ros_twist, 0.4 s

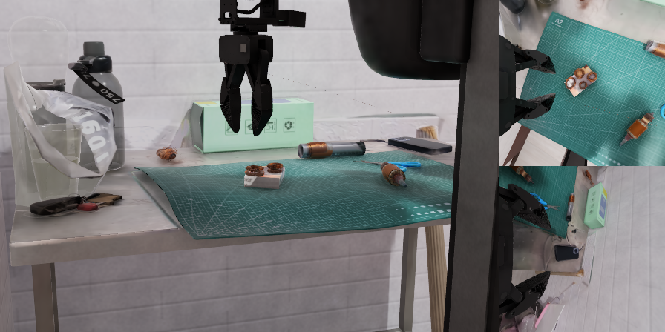R 369 -343 179, 78 20 -59, 24 -97 0, 92. L 272 209 108, 0 0 -100, -90 -44 0, 48. Camera -821 527 292, 94 -28 -22, -28 -96 0

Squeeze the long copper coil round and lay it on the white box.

right_twist: {linear: {x: 0.000, y: 0.000, z: 0.000}, angular: {x: 0.00, y: 0.00, z: 0.00}}
right_gripper: {position: 0.092}
left_twist: {linear: {x: -0.008, y: 0.010, z: 0.005}, angular: {x: 0.00, y: 0.00, z: 0.00}}
left_gripper: {position: 0.048}
